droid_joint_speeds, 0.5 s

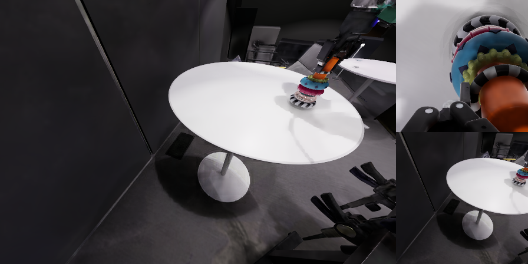R joints -16 22 1 -112 1 135 -5, 599 -168 154, 1 0 -100, 18 98 1, 60. Camera 349 496 330, 62 -30 -73, -42 -91 1

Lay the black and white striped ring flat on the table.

[0.00, -0.10, 0.00, 0.06, 0.00, -0.16, 0.00, 0.43]
